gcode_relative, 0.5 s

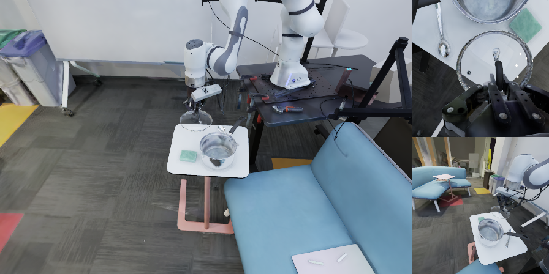R 547 178 175, 2 0 -100, 93 37 2, 13. Camera 662 1035 873, -13 -69 -71, -98 19 0

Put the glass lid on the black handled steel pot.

G91 G1 X-24.3 Y66.0 Z-1.3 A0.1 B0.1 C0.2 S0.2
